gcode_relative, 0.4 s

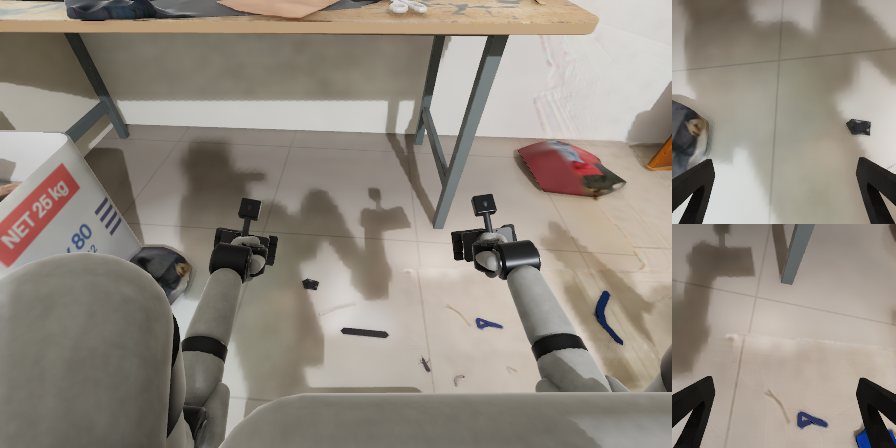R 601 -284 -403, 76 -12 -64, 1 -98 19, 89. L 596 269 -412, 75 11 -66, -4 -98 -21, 89. Base. Camera 67 59 206, 69 0 -72, 0 -100 0

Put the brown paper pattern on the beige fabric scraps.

T1 G91 G1 X0.0 Y0.0 Z28.4 A0.0 B0.0 C0.0 S89.5
T2 G91 G1 X0.0 Y0.0 Z28.4
